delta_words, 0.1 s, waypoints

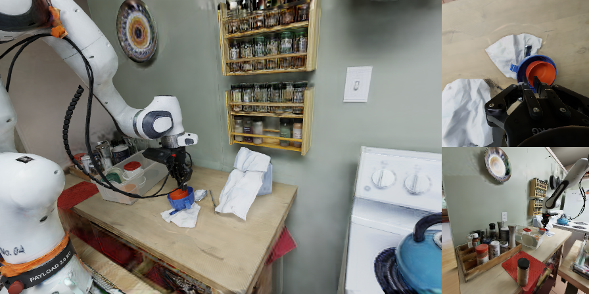R -185 426 727, 3 100 -3, -74 4 68, 19. Camera 519, -3 35 93, 100 8 0

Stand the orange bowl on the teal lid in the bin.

R right 1 up 2 near 2 tipaway 0 open 1
